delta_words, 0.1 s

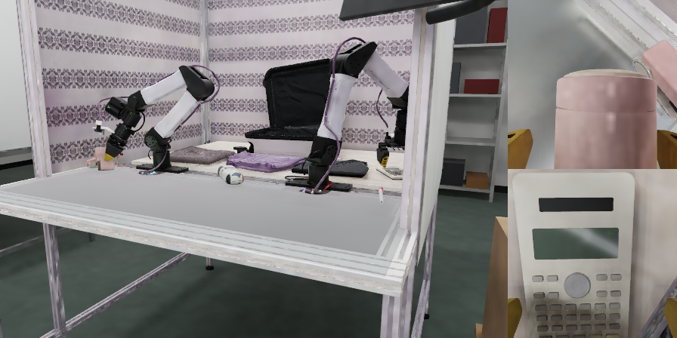R 505 275 1424, 3 96 27, 100 -3 2, 93. L -545 261 1524, -53 83 -20, -32 2 95, 79. Camera 312, 0 20 98, 100 0 0

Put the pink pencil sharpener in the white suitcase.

R left 8 down 1 tipnear 1 tipleft 2 L left 3 up 1 away 4 tipaway 1 cw 1 tipleft 1 close 1
